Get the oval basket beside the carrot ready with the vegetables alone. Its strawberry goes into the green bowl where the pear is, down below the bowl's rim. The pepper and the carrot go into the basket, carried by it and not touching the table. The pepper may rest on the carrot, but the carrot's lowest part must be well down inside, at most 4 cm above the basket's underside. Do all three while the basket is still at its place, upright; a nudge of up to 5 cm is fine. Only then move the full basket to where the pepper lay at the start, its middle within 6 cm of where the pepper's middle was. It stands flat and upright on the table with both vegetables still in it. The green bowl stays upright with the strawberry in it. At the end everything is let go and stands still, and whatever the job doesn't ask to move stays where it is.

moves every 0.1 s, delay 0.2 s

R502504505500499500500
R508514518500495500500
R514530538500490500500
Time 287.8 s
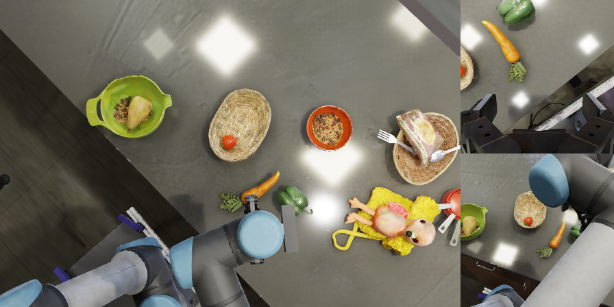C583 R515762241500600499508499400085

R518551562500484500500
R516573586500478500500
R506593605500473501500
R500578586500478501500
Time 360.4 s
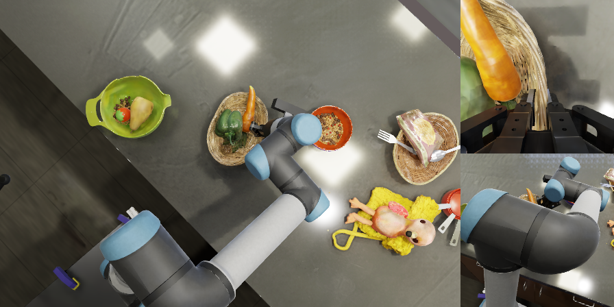C583 R524835307468594511589534470007

R499482500
R499477500
R500476501
R500476501
R500481501
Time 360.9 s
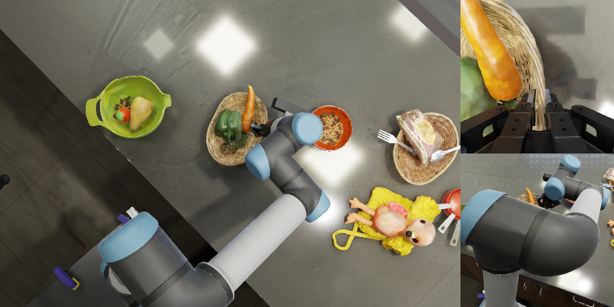C583 R524832307467594511589534470006

R500486501
R500490501
R500493501
R500495501
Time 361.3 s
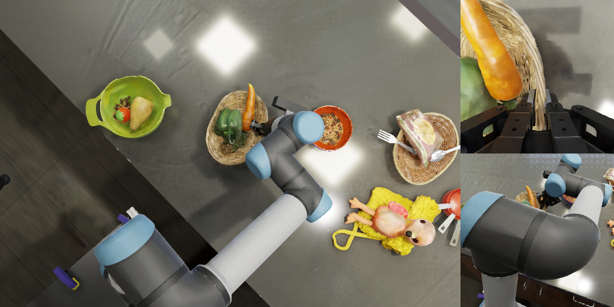C583 R524828307467594511589534470006

R500497501
hold
hold
hold
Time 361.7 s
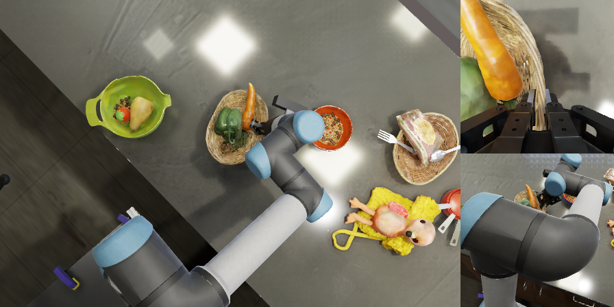C583 R524827307468594511589534470006

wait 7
R512502489
R542503463
R578504424
R572504429
R592503396499500500494
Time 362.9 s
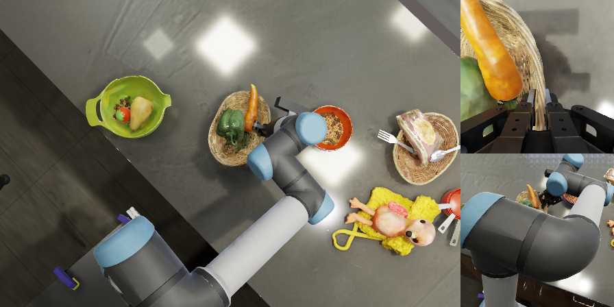C583 R528827305468594511589534470006

R569502417
R577501392
R556500416
R556500403
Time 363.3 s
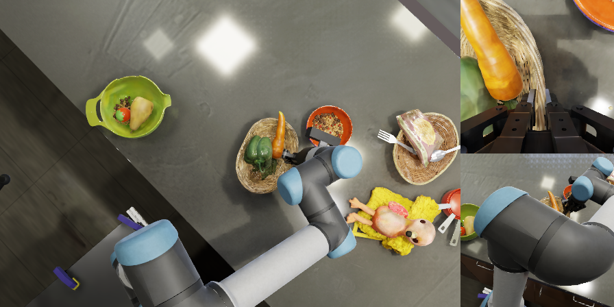C583 R548828284468594511589534470006

R545499414
R532499435
R520498457
R510498476
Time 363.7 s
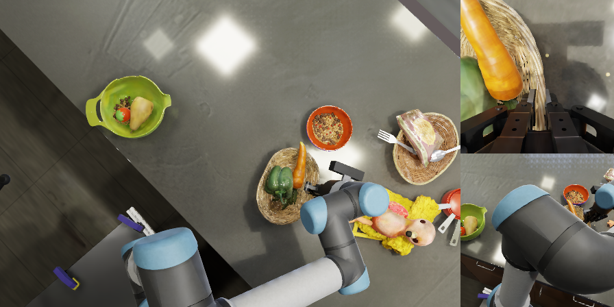C583 R561829262468594510589534470006

R505498488
R502498494
R501498496
R500498498
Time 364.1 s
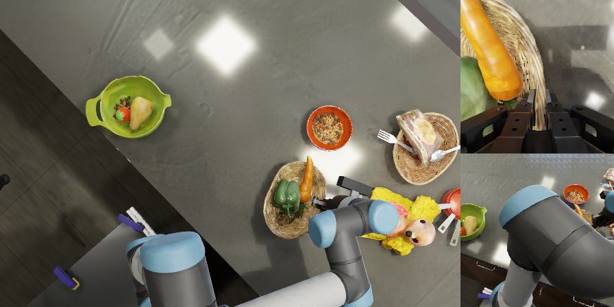C583 R565829255468594511589534470006

hold
hold
hold
hold
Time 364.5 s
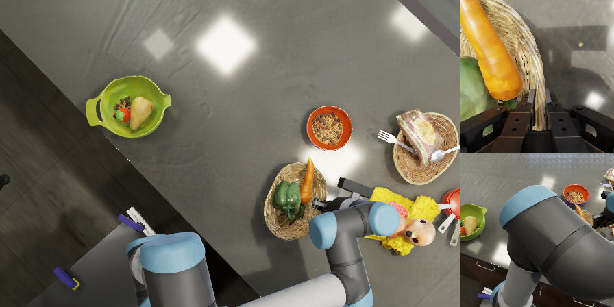C583 R565828254468594511589534470006

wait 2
R500503501
R500506501
R500508500
R500510500
R500510500
R500509500
R500509500
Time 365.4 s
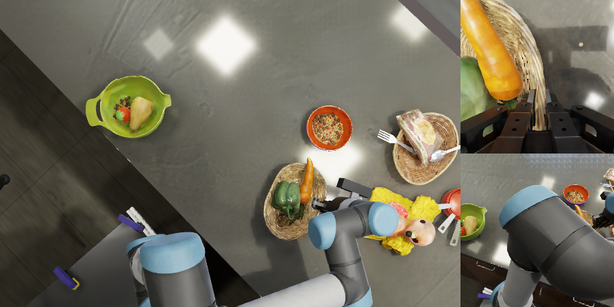C583 R565829254468594511589533470006

R500508500
R500508501
R500508501
R500508501
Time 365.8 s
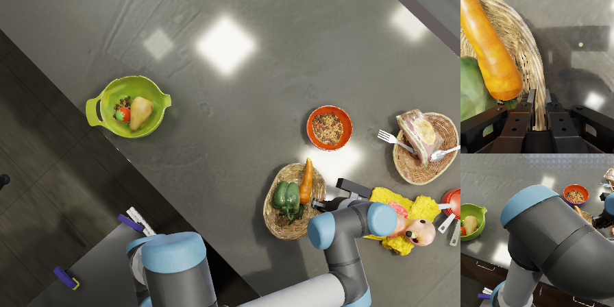C583 R565831254468594511589533470006

R500508500
R500508500
R500507500
R501507500
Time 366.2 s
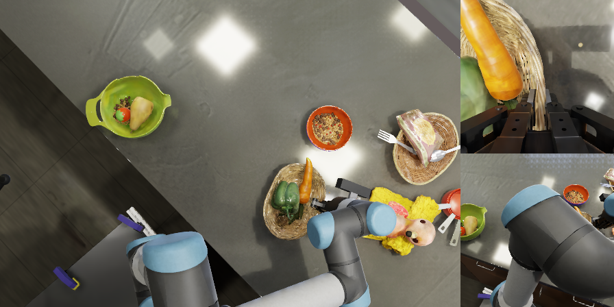C583 R565832254468594511589533470006

R501507500
R501506500
R501506500
R500506500
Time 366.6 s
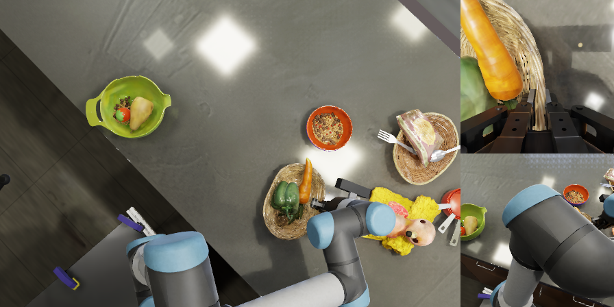C583 R565833254468594511589533470006

R500507500
R500507500
R500507500
R500506500
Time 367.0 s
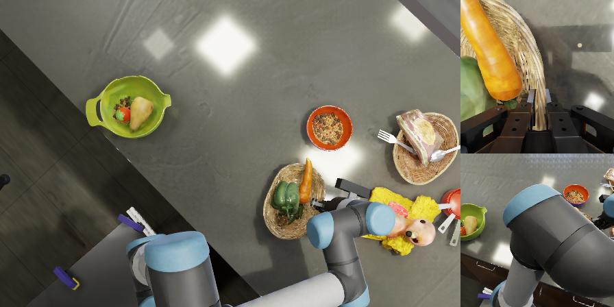C583 R565833254469594511589533470006

R500505500
R500505500
R500504500
R500504500
R500504500
R500504500
R500504500
R500504500
R500504500
R500504500
R500504500
R500504500
R500504500500500501522
R500503500500500501522
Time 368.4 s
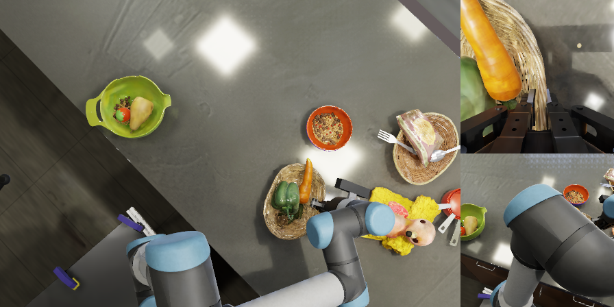C583 R565834254469594511589533470007

R500502500500500501522
R501502500500500501522
R503497499500500501519
R504493499
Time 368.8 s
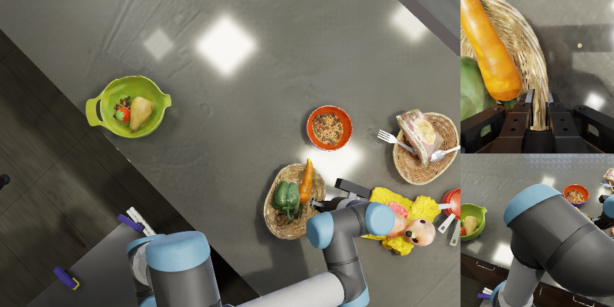C583 R565834254468594511589533470017

R506487498
R508483498
R509480498
R509477498
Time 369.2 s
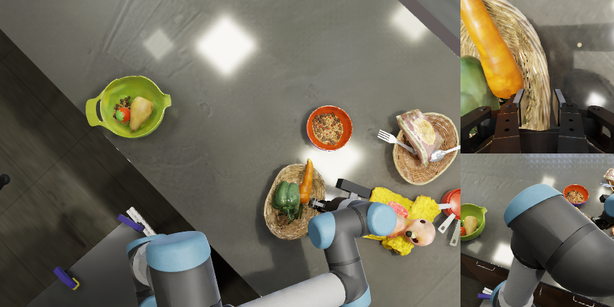C583 R565833254468594511589534470029

R508476498
R507475498
R506475498
R505475499
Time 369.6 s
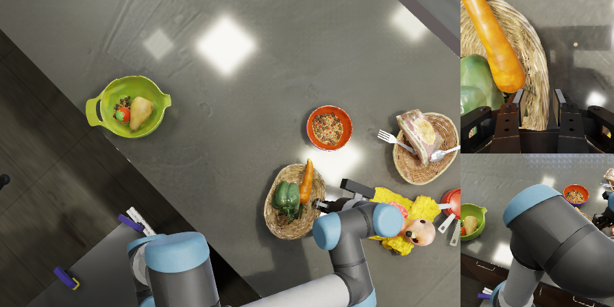C583 R567828253467594511589535469029

R504475499
R503475499
R503481499
R503486499
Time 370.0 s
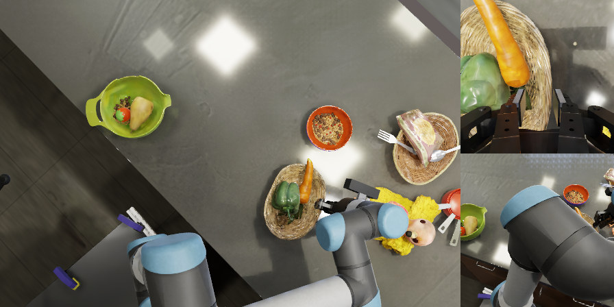C583 R568822253467594511589535469029

R502492500
R502495500
R502497500
R502498500
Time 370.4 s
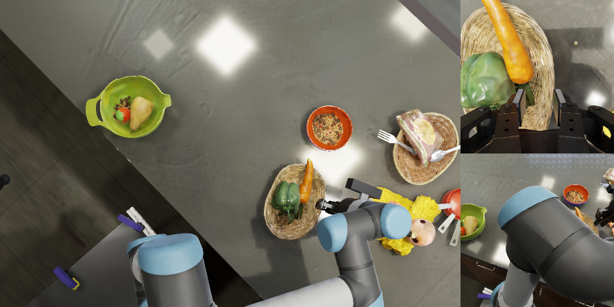C583 R568819253467594511589535469029

R502498500
R502499500
hold
hold
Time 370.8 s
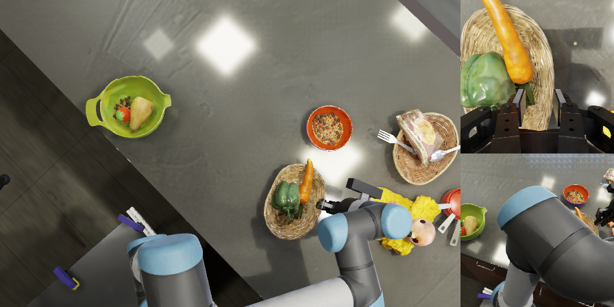C583 R568818253467594511589534470029

hold
hold
hold
hold
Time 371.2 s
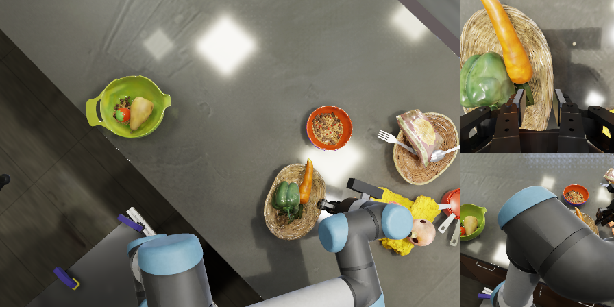C583 R569818253468594511589534470029

hold
hold
hold
hold
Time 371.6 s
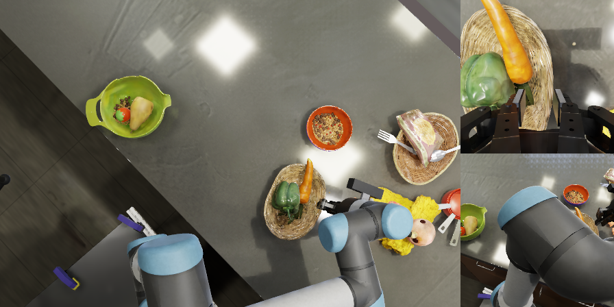C583 R569818253468594511589534470029

hold
hold
hold
hold
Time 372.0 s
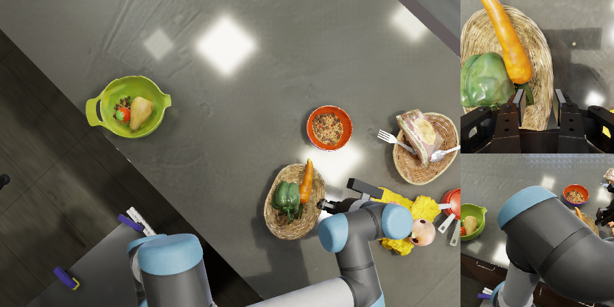C583 R569818253468594511589534470029

done
